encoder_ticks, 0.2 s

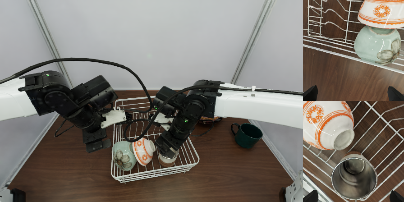R joints 61 104 93 -66 2 10, 196 -63 153, 15 18 -97, 77 -64 0, 92. L joints -55 85 80 -69 -13 20, 211 167 195, 34 -10 -93, -90 -31 -30, 92. Camera -87 5 582, 77 0 -63, 0 -100 0
2741,3229,3101,1301,2072,2167,92,1421,3011,2958,1264,1899,2275,92

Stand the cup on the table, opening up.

2740,3244,3042,1358,2070,2166,93,1421,3011,2958,1264,1899,2275,93
